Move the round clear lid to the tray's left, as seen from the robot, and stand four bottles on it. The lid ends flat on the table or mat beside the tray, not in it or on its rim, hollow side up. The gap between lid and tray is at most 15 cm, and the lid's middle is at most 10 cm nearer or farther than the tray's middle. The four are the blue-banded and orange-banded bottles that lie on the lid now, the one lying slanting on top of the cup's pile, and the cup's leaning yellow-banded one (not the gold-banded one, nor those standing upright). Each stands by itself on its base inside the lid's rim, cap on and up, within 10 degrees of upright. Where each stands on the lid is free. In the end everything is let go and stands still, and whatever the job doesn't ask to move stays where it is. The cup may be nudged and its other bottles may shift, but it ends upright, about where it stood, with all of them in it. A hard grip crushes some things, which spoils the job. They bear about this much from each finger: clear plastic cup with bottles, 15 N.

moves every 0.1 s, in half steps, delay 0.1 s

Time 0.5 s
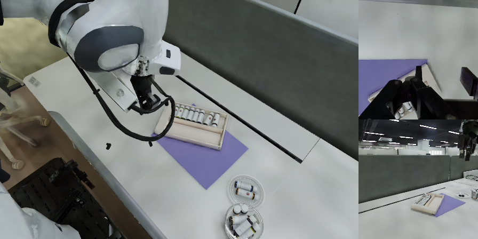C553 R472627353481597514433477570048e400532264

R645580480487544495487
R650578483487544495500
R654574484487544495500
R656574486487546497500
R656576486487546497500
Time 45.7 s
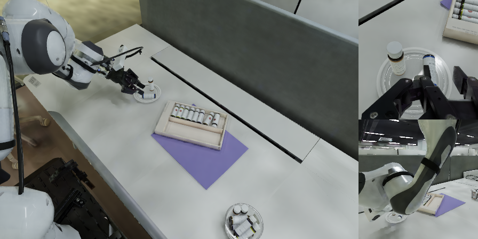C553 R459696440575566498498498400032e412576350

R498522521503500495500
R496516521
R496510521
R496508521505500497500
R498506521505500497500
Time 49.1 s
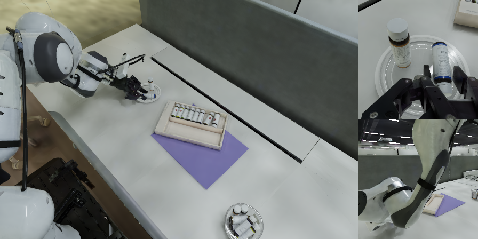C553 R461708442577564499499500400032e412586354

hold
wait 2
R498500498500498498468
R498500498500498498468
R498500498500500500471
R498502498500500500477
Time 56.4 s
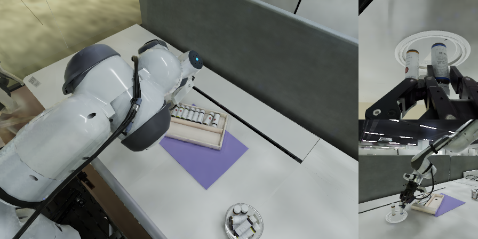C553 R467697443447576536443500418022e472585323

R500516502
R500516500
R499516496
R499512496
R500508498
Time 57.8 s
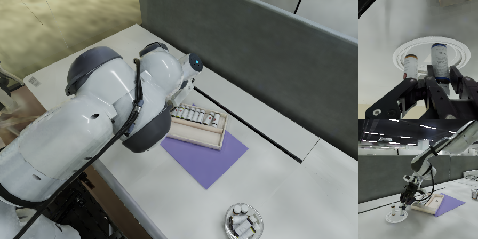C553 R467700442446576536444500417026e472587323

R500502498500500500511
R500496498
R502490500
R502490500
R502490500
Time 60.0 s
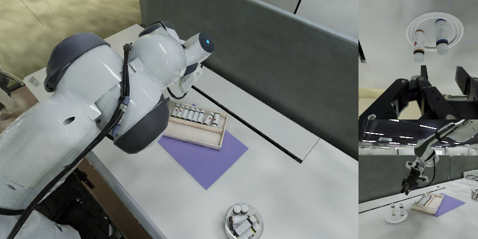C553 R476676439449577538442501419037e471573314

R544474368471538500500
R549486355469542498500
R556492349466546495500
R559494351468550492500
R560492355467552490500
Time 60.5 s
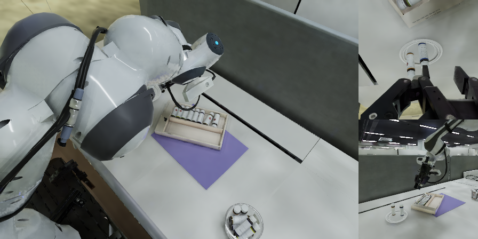C553 R487671418457583535426489434035e466559304

R558488357469552490500
R558488359470552492500
R559486361470552492500
R559486361472552492500
R559486363472552492500
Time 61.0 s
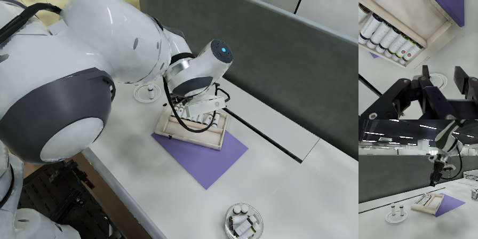C553 R500670393470591529409482461035e455547297

R559486363474552491500
R560486365474552491500
R560488365472552494500
R560488367472552494500
R560490367472550494500
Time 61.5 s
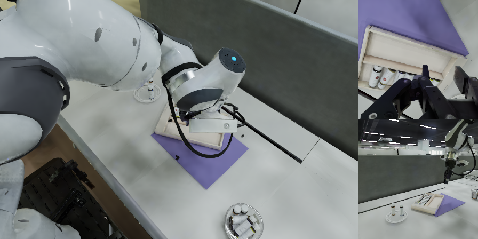C553 R513669368482596520402483495035e447541293

R558488367473550496500
R556488368473550497500
R555488370475550497500
R555488370475550499500
R555488372473552499500
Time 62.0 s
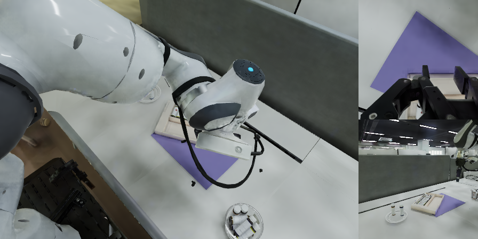C553 R527667343490599508405488527035e445539289

R555486374473552499500
R559484379476550501500
R562484385476548501500
R561488391478546501500
R561492399478544503500
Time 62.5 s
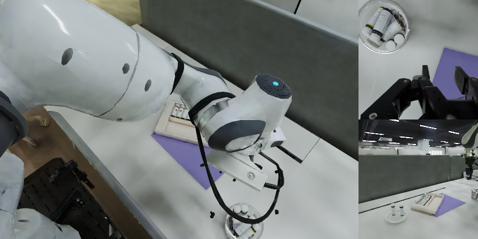C553 R538665318493600494417497556035e446539286

R559500410480542502500
R558504416482540504500
R556512425482536504500
R553518430484534503500
R544536446486526503500
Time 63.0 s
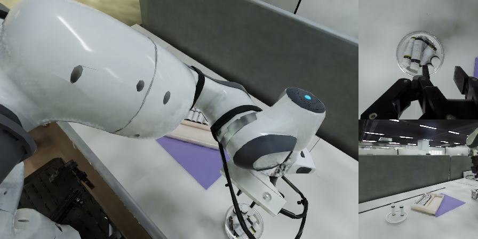C553 R547663300491598484434506575035e450541285

R537554460488522502500
R526564478493514504500
R521568492496510503500
R518562500498506500500
R519556502
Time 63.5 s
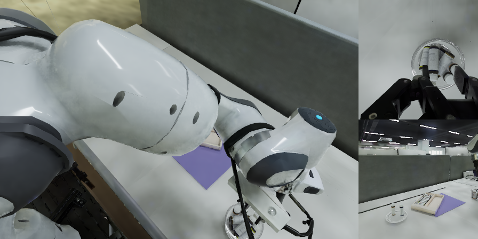C553 R550671293487597480441508580035e457545285

R519546504
R519540504
R517530503
R517520503
R517514503
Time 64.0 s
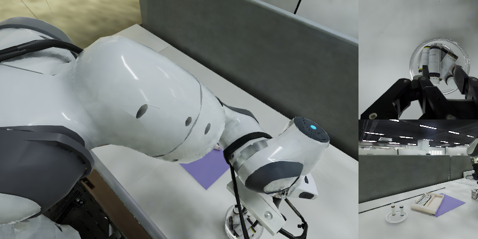C553 R550678293486597480442508581035e460548285

R517512503
R517510503
R517512503
R513510503
R509510504
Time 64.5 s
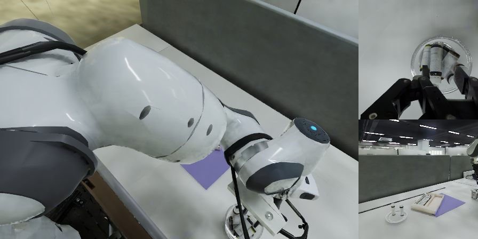C553 R551678293487597480442509581035e461549285

R505506503
hold
hold
R500496498
R500496498
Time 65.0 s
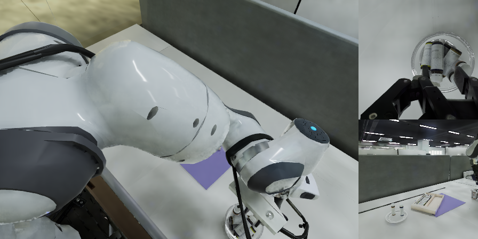C553 R552680294487597480443509581035e462550286

hold
hold
hold
R496498501
hold
R496498501
hold
R496498501
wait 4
R496510499500506502500
R494524499500512502500
R494538499500512502500
R496550499500510502500
R498558500500508502500
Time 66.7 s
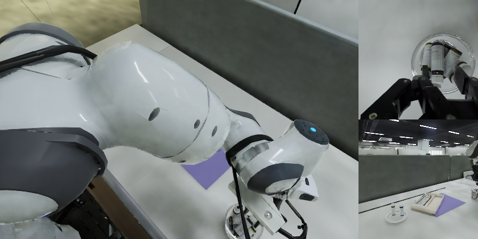C553 R552681293487597480445510583035e463550286

R504560501
R506558501
R508552500
R511538502
R511532502
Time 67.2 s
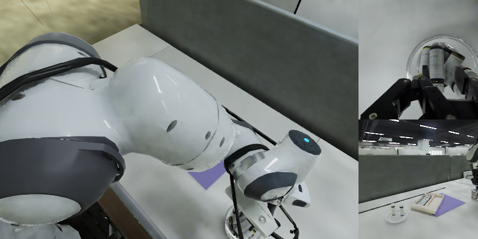C553 R550689293485597480446509584035e466553287

R513528501
R513528501
R513532501
R510534500
R508534500
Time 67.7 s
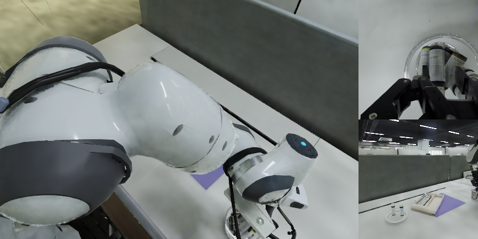C553 R550692293485597480446509584035e467555287

R508528500
R510522500
R510516500
R510514500
R510512500
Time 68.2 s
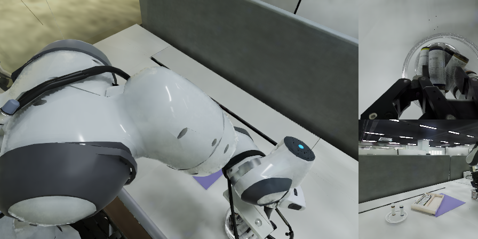C553 R550695293485597480446509584035e469556287

R510512500
R508512500
R508510500
R506506501
R504502501
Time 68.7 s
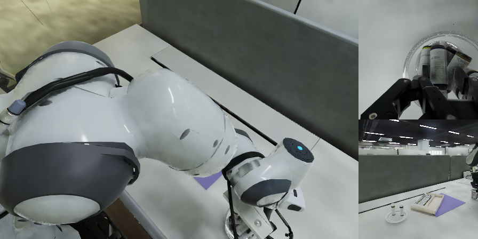C553 R551696293486597480447509584035e469557288

hold
hold
hold
hold
R500502500500500500465
R500502500500500500465
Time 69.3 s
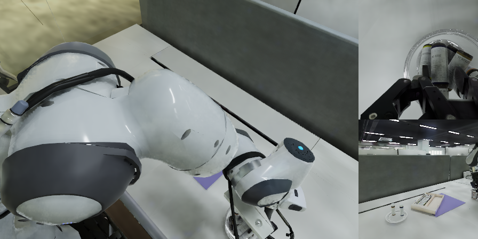C553 R551696293486597480447510585034e469557288

R498502500500500500468
R496504503500500500477
R496502503500500500478
R496502503500500500478
R496502501500500500478
R496502501
R496502501
R496502501
R496502501
R496490501
R496480501
R496466501
R496452501
R496426501
R496402501
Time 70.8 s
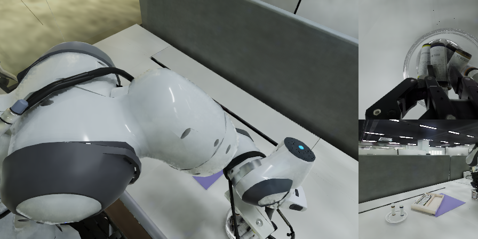C553 R552695293486597480448510585022e469556288

R491384498
R489374496
R485372499
R480374502
R470386521500498500490
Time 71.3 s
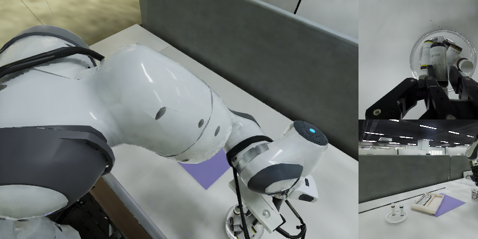C553 R553680294488597480449511585022e463551288

R459396537497500496490
R441422561496502491490
R424442577493506487490
R411460590488508482490
R408470599487508476490
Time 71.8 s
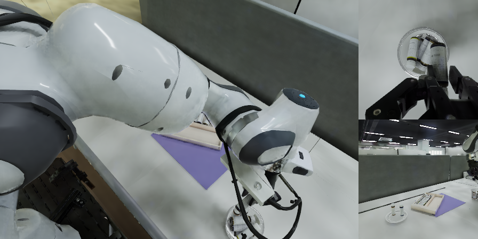C553 R548669306492597478451515586022e454544290

R408474605486508472490
R408474607488508472490
R409472605490508469490
R413472602492508469490
R415472602492508469490
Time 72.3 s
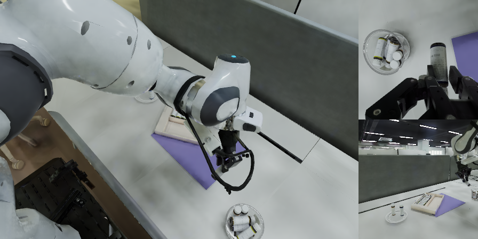C553 R532669331505596471460528587022e444540296

R417472603493508469490
R422472604495508466490
R424474604497508466490
R427474603499508465490
R429474603501508465490
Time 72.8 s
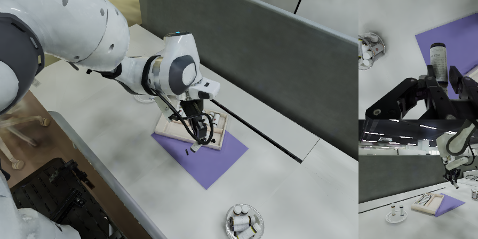C553 R515669355521592468471537588022e437540303

R432476604503508465490
R434478606503510467490
R437480607503510467490
R444480614505510466490
R447480619507508464490
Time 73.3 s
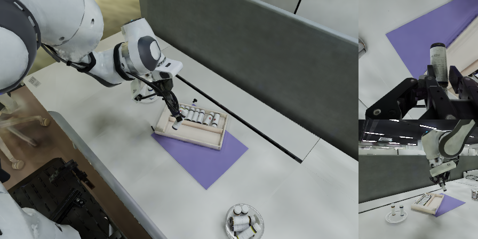C553 R499669379538588472483536592022e432541310

R448482623507508466490
R448482625509508465490
R451482627511508465490
R451482629513508467490
R452480631513508467490
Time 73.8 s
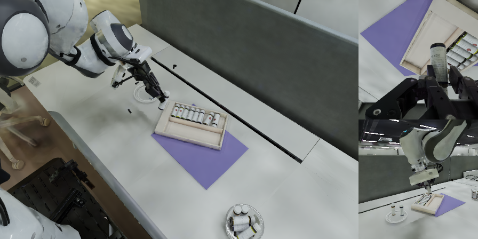C553 R483669402553582479493530595022e428546321

R452480633516508468490
R452480635518508468490
R456480630518508470490
R459480625516506470490
R465478618517506472490
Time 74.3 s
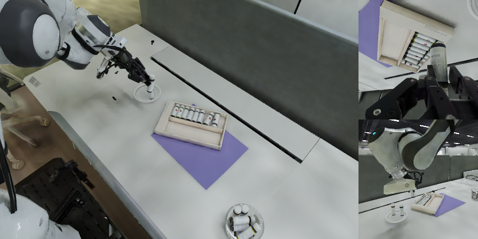C553 R469670426565575487499517598022e423555334

R470476612517506474490
R475476605515506474490
R480474598513506475490
R484484589512506477490
R487494582512506479490
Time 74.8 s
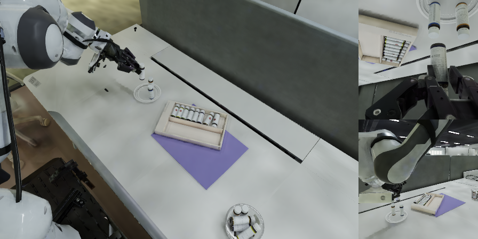C553 R458671445574567495502506600022e416567344

R497510564508506482490
R504522550507506484490
R515532534503506487490
R521534524502506489490
R524536517500504492490
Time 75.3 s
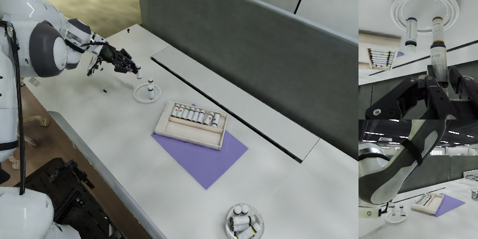C553 R453680454577563497503501600022e412579351

R524534515500504492490
R522530516500502492490
R520528516501500494490
R518520519501500494490
R518516519
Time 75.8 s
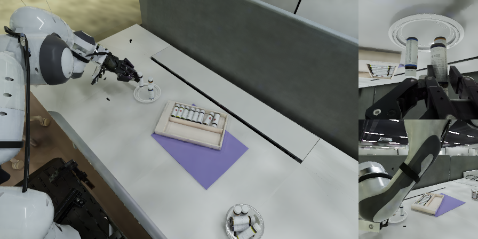C553 R453692453578562495505502600022e411587354

R521508520503500495490
R521504520
R521492520
R518482519
R518474519
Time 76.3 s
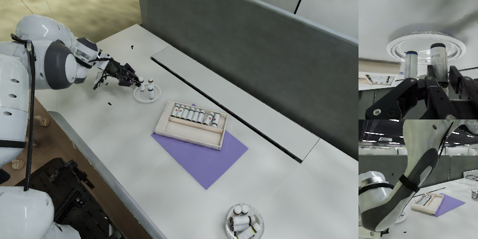C553 R454698453578562495505501600022e411592356

R518470519
R518470517
R518470517
R515476511
R511482506
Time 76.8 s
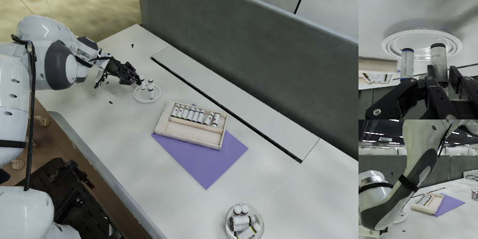C553 R455697455579561496505500600022e411593356

R506490501
R503494495
R503496493
R501498494
R501498496
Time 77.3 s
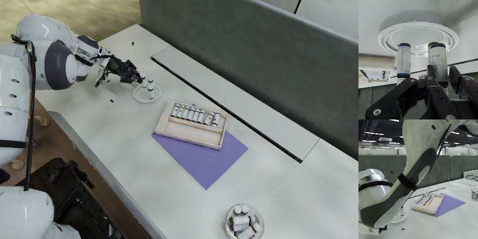C553 R456695456580560497505499600022e411593356

hold
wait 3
R498508500
R496516503
R497522505
R497526505
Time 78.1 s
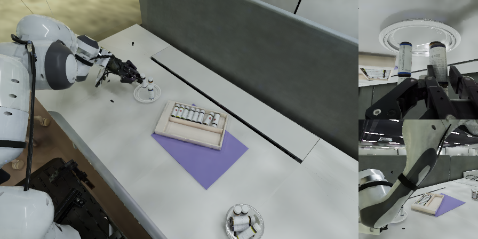C553 R456695456580560496505500600022e411593356

R497528505
R497528507
R496528503
R494526501
R494522501
